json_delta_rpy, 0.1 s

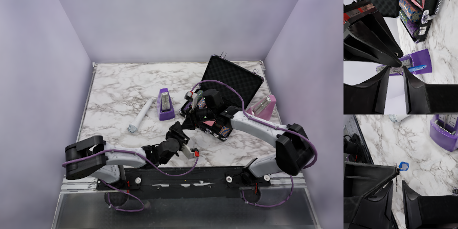R 223 -2 148, 13 85 -51, 78 -40 -48, 16. L 218 21 146, 78 -55 -29, -25 15 -96, 24. Camera -171 60 941, 50 -1 -87, -2 -100 0

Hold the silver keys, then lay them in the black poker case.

{"left": {"grip": 0.00}}
